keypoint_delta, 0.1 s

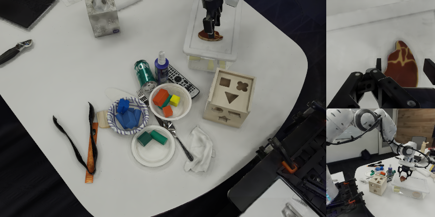R 195 764 716, 22 96 -15, -39 -5 -92, 66. Camera 918, 0 89 45, 100 0 0

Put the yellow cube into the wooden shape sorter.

R487474465485500486501504524
